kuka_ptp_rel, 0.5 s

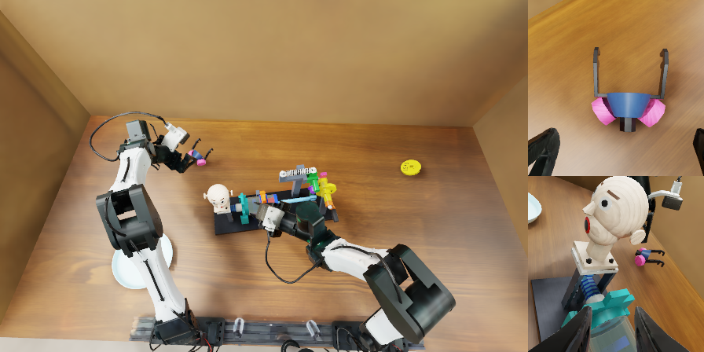R joints 36 98 37 46 -25 -34, 317 71 145, 45 86 -25, 85 -32 42, 32. L joints 21 134 108 -39 35 51, 547 337 89, 54 -42 -73, -62 -79 0, 94. Camera 12 40 895, 49 1 -87, 3 -100 0

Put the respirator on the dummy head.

R: PTP_REL {A1 0.09, A2 -0.05, A3 -0.15, A4 0.20, A5 0.16, A6 0.15}
R: GRIP(32.7)
L: PTP_REL {A1 -0.72, A2 1.67, A3 0.62, A4 1.67, A5 -0.36, A6 -0.88}
L: GRIP(94.8)
